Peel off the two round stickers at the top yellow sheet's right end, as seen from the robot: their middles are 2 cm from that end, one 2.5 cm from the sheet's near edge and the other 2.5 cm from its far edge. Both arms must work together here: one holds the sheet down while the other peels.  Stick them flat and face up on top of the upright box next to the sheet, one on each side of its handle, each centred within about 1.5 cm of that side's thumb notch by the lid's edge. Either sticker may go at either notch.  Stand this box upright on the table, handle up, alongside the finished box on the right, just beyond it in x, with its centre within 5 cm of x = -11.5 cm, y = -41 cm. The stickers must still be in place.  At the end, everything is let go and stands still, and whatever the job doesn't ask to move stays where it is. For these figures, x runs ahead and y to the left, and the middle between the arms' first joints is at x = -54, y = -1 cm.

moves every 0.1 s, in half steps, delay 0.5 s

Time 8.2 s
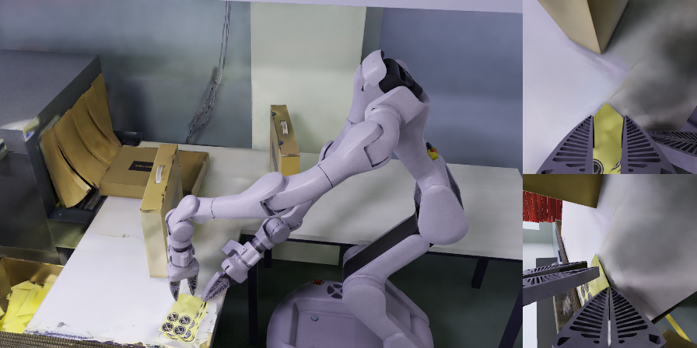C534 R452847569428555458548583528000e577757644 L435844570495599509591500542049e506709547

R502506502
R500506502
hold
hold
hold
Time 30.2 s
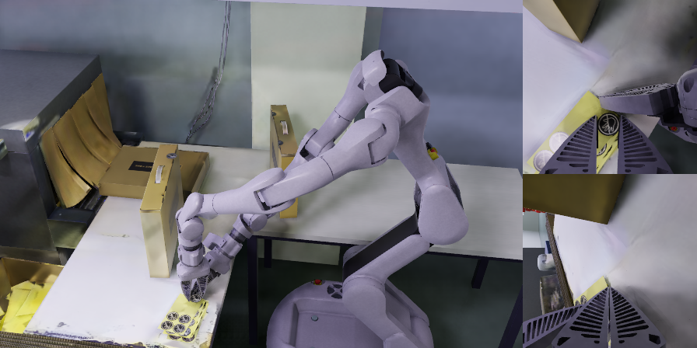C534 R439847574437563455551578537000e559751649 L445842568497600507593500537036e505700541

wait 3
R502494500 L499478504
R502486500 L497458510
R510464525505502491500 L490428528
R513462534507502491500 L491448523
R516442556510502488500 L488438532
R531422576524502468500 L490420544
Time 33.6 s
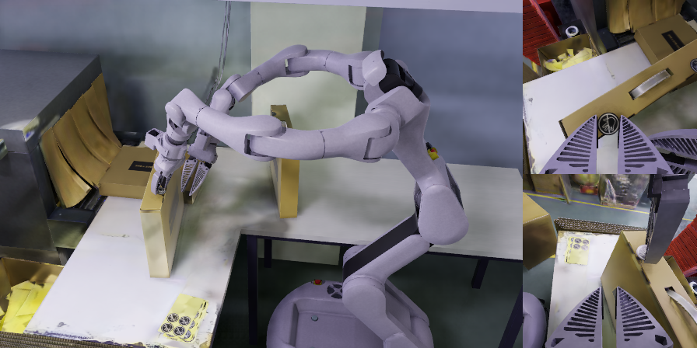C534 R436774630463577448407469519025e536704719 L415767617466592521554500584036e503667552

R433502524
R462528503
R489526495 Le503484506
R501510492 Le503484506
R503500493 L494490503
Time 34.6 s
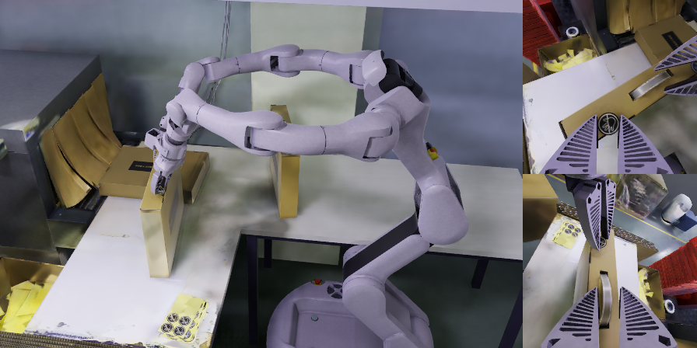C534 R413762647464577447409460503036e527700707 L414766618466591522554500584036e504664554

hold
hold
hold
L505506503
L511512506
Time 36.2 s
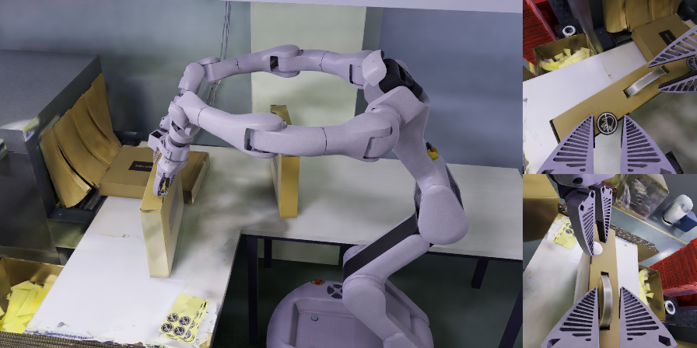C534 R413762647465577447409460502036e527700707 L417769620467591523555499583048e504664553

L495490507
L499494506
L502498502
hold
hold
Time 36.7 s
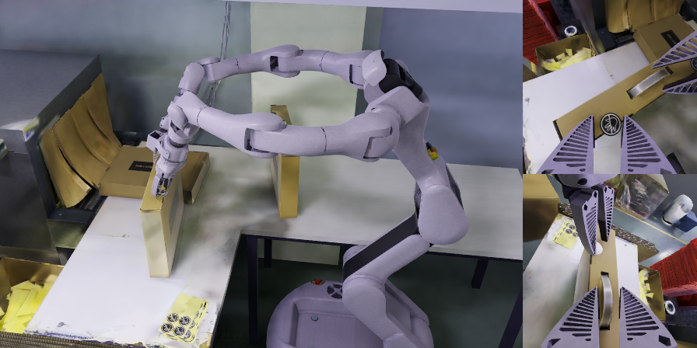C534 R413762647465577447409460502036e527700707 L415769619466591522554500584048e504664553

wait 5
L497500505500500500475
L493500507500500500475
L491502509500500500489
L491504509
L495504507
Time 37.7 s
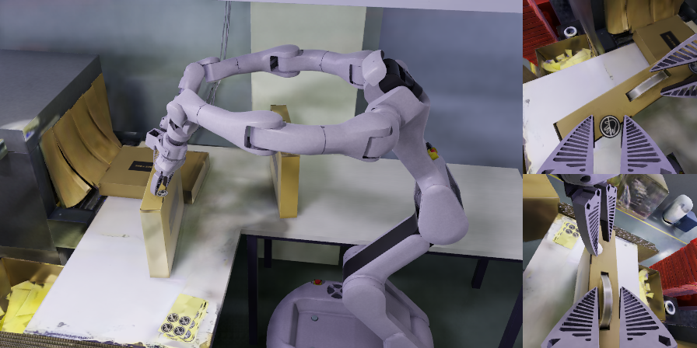C534 R413762647465577447409460502036e527700707 L415768619466591522555500584048e504664555

L502506502498500500492
L506510497498498500492
L506512499500498500495
L504508499e502492498
L504506501e502488502
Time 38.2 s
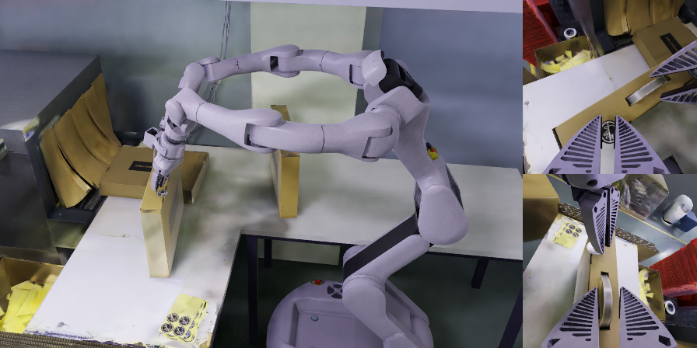C534 R413762647465577447409460502036e527700707 L413767621466591523555499584022e504664557

L500500500500500500500
L500500500
hold
hold
hold
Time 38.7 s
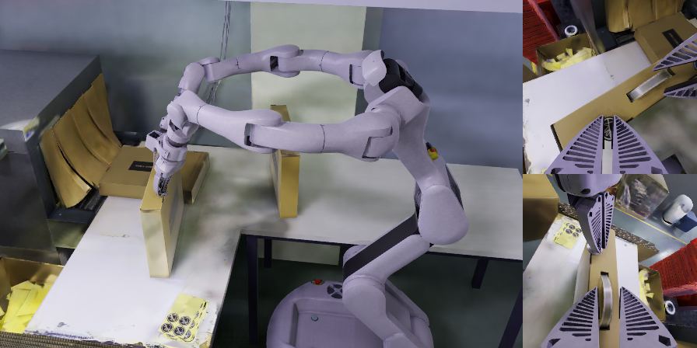C534 R413762647465577447409460502036e527700707 L414770620466592521554501584014e504664557

hold
R502506498 L501482496
R501514494500498502500 L505462491
R495522497 L512446468
R490524499 L519440447
R490522499500500500493 L524450426
R494518499500500500493 L527460419
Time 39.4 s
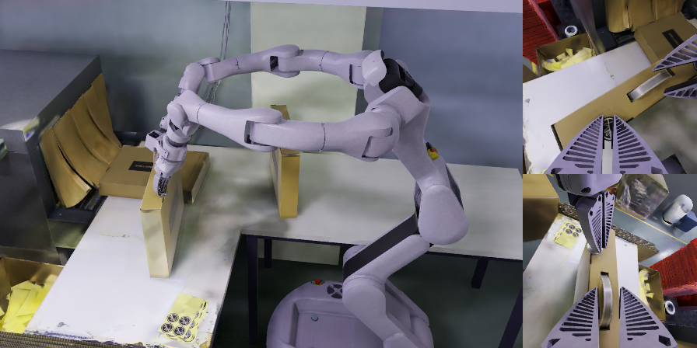C534 R414762647465577447408460502036e527701706 L414769619466592521555501584014e504662556

R498514498502500500493 L528468415
R498510500 L530470415
R498506502500500500493 L527474419
R500506502500500500494 L522476426
R502504500500500500494 L516480445
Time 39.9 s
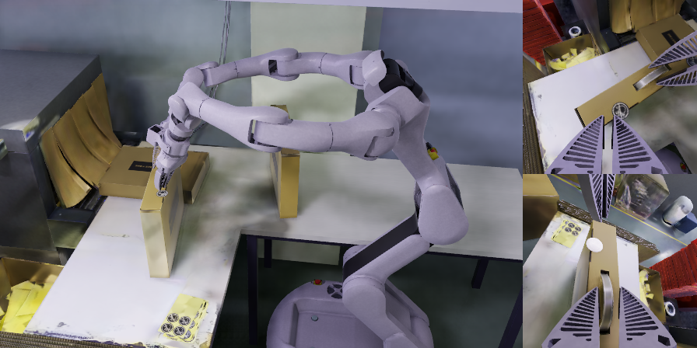C534 R412766646465576446409459502029e526703704 L419758606466592521555501584014e509656543

L512484458e526482470
R499502504 L505490479e518480487
R499500504 L493484497
R500500502500502500493 L492490503
R500498502500500500493
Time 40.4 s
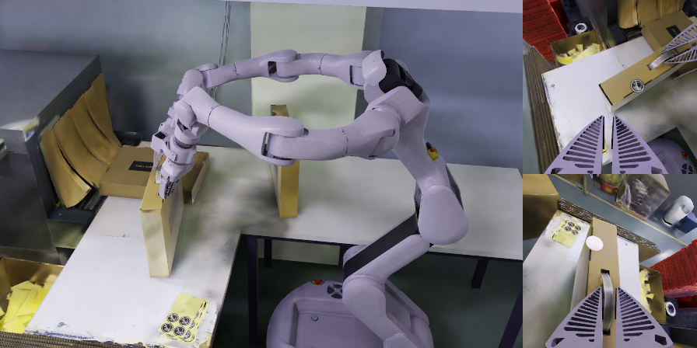C534 R412767646465577446409459501020e526704703 L426753589467592521554501584014e516654528

R498494502500500500484
R500492500500500500484 Le505484505
R500488500500500500485 Le505480507
R500482500 L495488507
R498474498
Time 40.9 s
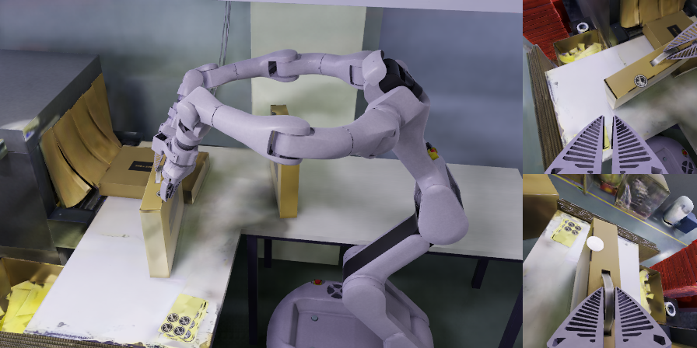C534 R412767646464576446409459501016e526703703 L427751585467592521554500584014e519651525

R496470499 L504504499
R495476497 L504504499
R497482496
R497486494
R495486495
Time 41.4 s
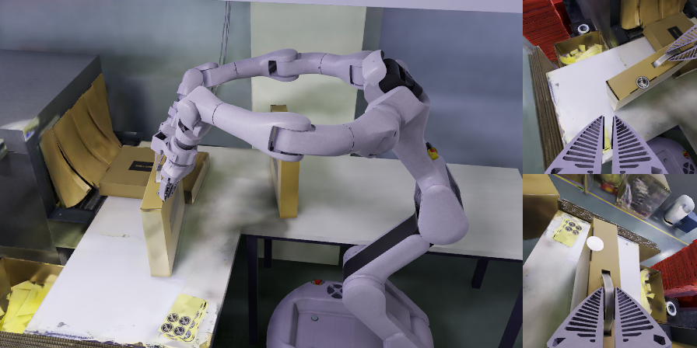C534 R412766646465577447409459501016e526703703 L426751585466592521554501584014e519649525

R495486495
R497486494
R497490494
R497492496
R498494498
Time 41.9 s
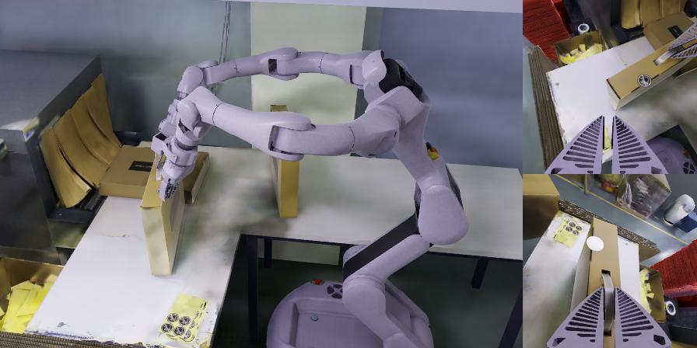C534 R412765647465577447409459501016e526702704 L427751585466592521554501584014e519649526

R500496498
hold
hold
hold
hold
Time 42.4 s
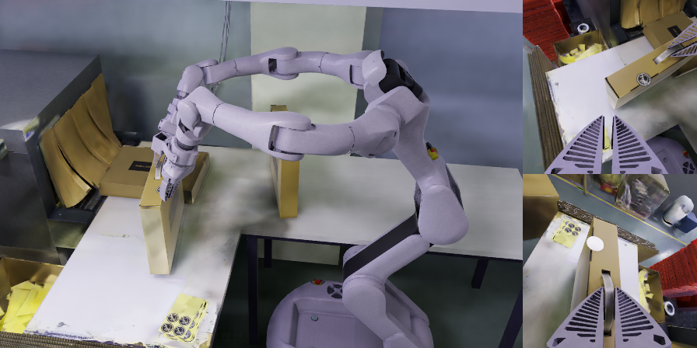C534 R412763646465577447409459501016e526702704 L427751585466592521554501584014e519649526

R518498497
R537498491
R557496490
R571498490
R588498495
R599498500
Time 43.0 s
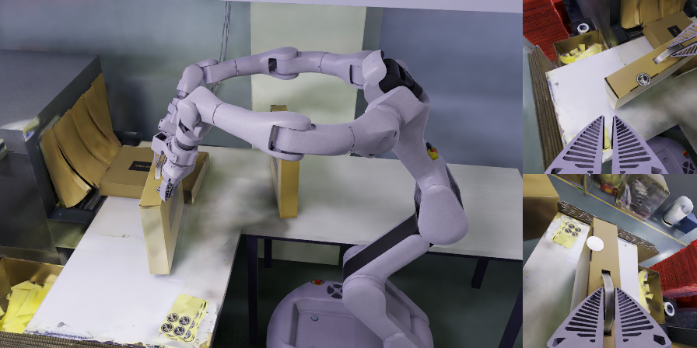C534 R413763645465577446409459501016e528701707 L427751585466592521554501584014e519649526

R606498519
R610498535502500500490
R600498562502498500490e590508564
R590498580502496500490e595512555
R577508598502494498490
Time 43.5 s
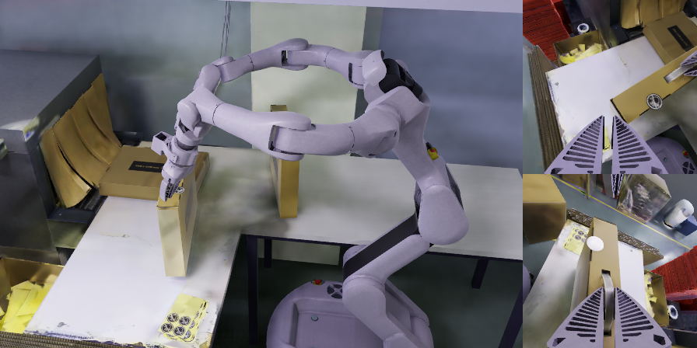C534 R432760641465576446409459501016e540699723 L427751585466592521554501584014e519649526

R569510603502492498490
R554502609500492502490
R552502610500492500490
R551502612502494500490
R551502612502494500490
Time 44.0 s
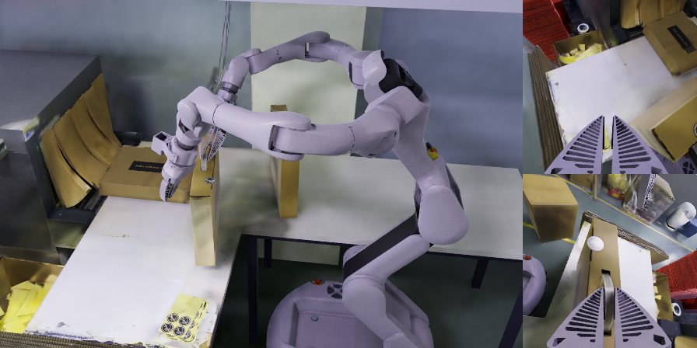C534 R454758653466577445409459498016e558699737 L427751585466592521554501584014e519649526

R553502612500494500490
R552502610500492500490
R543504585500494500490
R533506560
R535504558500496498490e508528499
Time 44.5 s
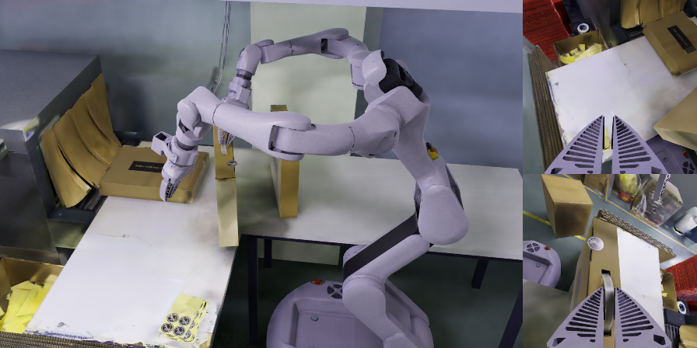C534 R470758682471577443409459491016e577698743 L427751585466592521554501584014e519649526

R538504567500496500490e510536499
R561532584497492494490e510522499
R566554565500496488490
R534508568502496500490
R508476539501498508490
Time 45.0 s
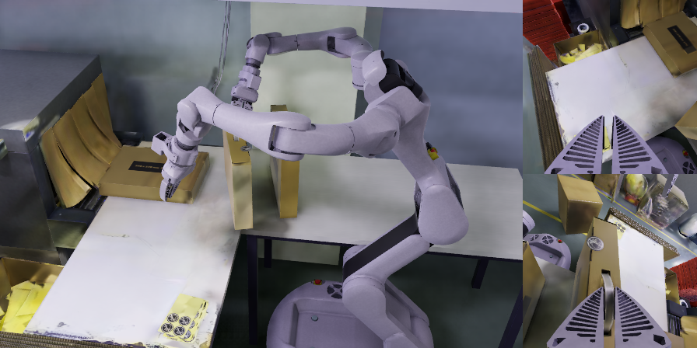C534 R477755701473577442410458486016e583698744 L427751585466592521554501584014e519649526

R508466553501498510490e500456500
R505458562502496512490
R502480558503496510490
R499500551503496510490e476480499
R501524524
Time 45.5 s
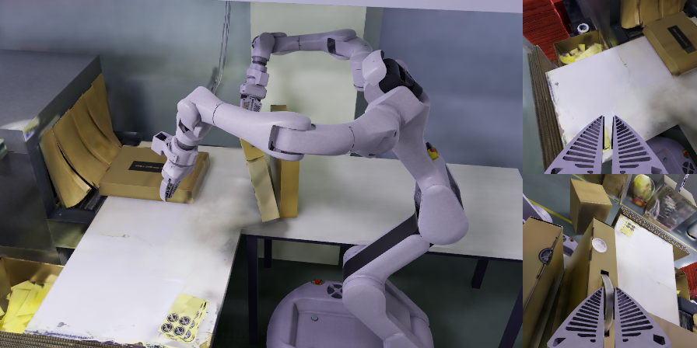C534 R488762715480577440409463483015e584699744 L427751585466592521554501584014e519649526

R499530506
R500522498
R508518499
R508510499
R506508499
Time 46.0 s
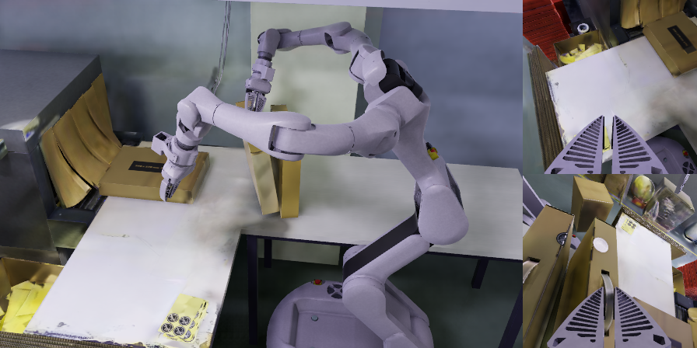C534 R492762727477577440411459482015e582692744 L427751585466592521554501584014e519649526

R506508499
R506508499
R504506499
R502504500
hold
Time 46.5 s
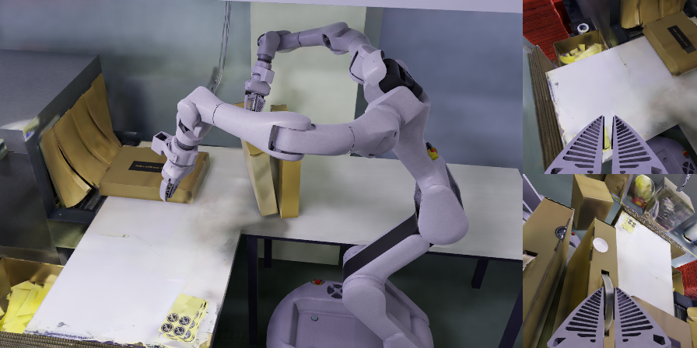C534 R491764727476576440411458481015e581693744 L427751585466592521554501584014e519649526

hold
hold
R500502500
R500504500
R502506500
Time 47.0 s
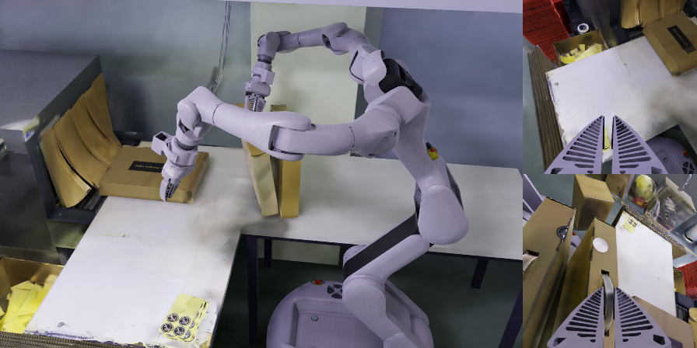C534 R491765727477577440411459481015e581693744 L427751585466592521554501584014e519649526

R502504500
R502504500e494482501
R502506500e492478499
R500500500500500500490
R500500500
R510514499
R502504500
R502502502500500498514
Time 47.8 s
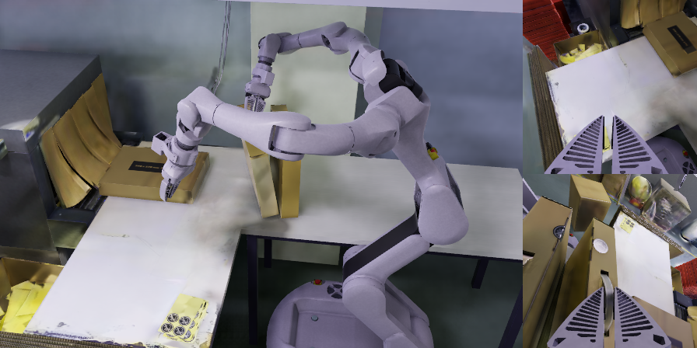C534 R491766727476575439411458484015e581692744 L427751585466592521554501584014e519649526

hold
R502500502502500500505e496480501
R502500502e496476501
R494484503502496502506
R494486501500498502508
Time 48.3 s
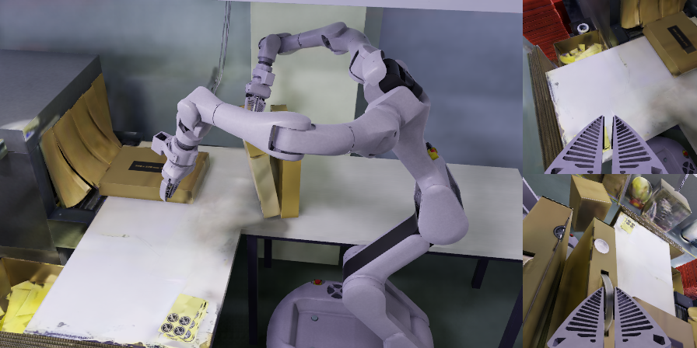C534 R491766727476575439411458484015e581692744 L427751585466592521554501584014e519649526

R494482499500500502515
R494476499500500502512
R490460503500500502508e498466500
R486446504e498460500
R470426504503500508500
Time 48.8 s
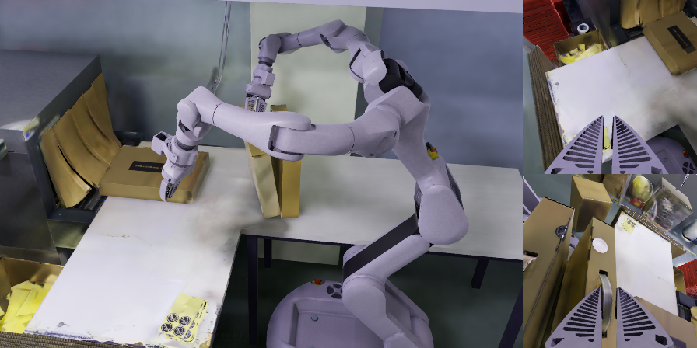C534 R492767727477575439410459484025e580689744 L427751585466592521554501584014e519649526

R468432505
R482460505
R488480504
R490488503
R492492503
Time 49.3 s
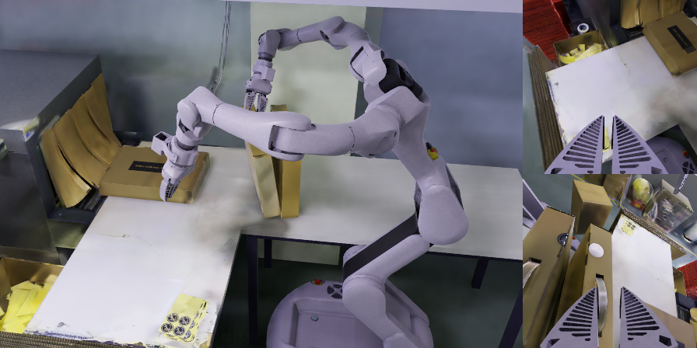C534 R492760727477575438410459483038e580686744 L427751585466592521554501584014e519649526

R492490503
R492490501
R496494503
R496496501
hold
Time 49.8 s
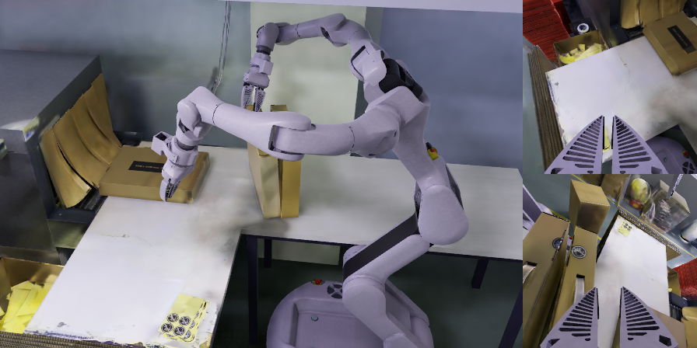C534 R490755727476575439410459484038e580684744 L427751585466592521554501584014e519649526

hold
hold
hold
hold
hold
